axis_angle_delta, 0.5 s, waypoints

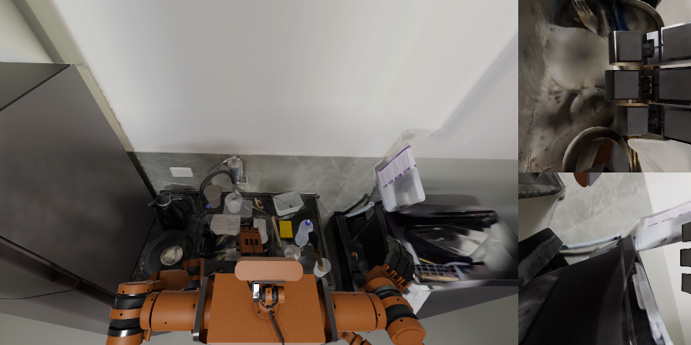R 245 -483 315, 79 -1 -61, 0 100 -3, 114, tips -129 -30 147, -227 -163 110, -205 -195 107, -176 -221 96. L 386 47 34, -23 13 -96, 56 83 -2, 10, tips -135 68 121, -115 86 113, -83 104 112, -59 127 101. Camera -120 35 1258, 68 -2 -74, 0 -100 3

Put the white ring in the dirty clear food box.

right position: 0.0 0.0 0.0; thumb: 0.0 0.1 0.0; index: 0.0 0.0 0.0; middle: 0.1 0.0 0.1; ring: 0.1 0.0 0.1
left position: 4.9 -1.1 12.7; rotation: 0.22 -0.26 -0.94 15.4; gripper: 0.9; thumb: 0.0 -0.1 0.0; index: 0.0 0.0 0.0; middle: 0.0 0.0 0.0; ring: 0.0 0.0 0.0
